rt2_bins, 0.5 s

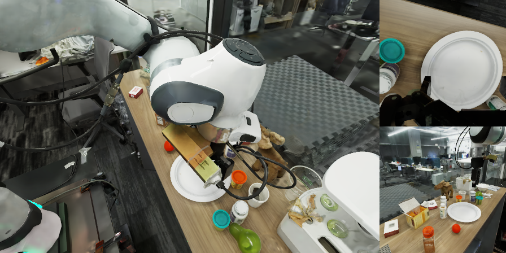R 506 -113 181, -9 12 -99, -22 96 14, 83. Camera 342 -364 644, 31 62 -72, 89 -45 0

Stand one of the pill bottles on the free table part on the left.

0 153 82 105 117 117 155 0
